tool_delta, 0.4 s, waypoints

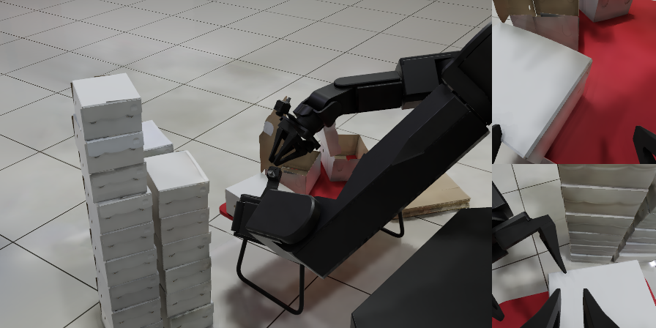R 59 692 1250, -67 60 -43, -53 1 85, 17. L 63 792 1180, 30 47 83, 94 1 -35, 100. Camera 871, -1 49 87, 100 1 0

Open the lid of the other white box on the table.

R462490477483514509496 L516501504500500500500
